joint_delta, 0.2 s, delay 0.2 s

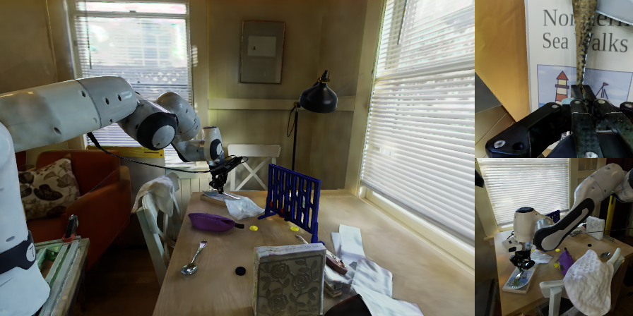R joints 26 73 26 -56 -37 137 -67, 632 540 50, 20 14 -97, -80 -54 -25, 7. Camera 271 -519 484, 38 90 -22, 92 -39 1

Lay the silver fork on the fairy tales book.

R500511500524504497499493
